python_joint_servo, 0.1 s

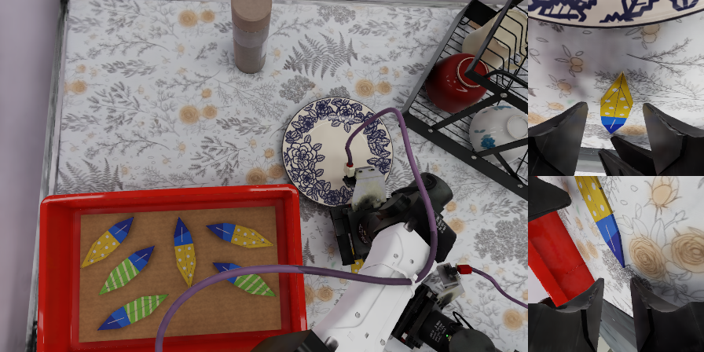R joints 56 76 15 21 1 91, 145 -25 24, 43 62 -66, -37 -54 -75, 29. L joints -47 128 101 -65 0 -57, 253 -4 19, -4 4 -100, 19 -98 -4, 58. Camera 294 213 723, 13 -5 -99, 2 -100 5
right.servo_j([0.985, 1.326, 0.255, 0.362, 0.022, 1.596])
right.gripper.move(0.029)
left.servo_j([-0.820, 2.235, 1.756, -1.139, 0.006, -0.997])
left.gripper.move(0.058)

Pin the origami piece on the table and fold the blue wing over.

right.gripper.move(0.028)
left.servo_j([-0.868, 2.163, 1.665, -1.083, 0.005, -0.934])
left.gripper.move(0.059)
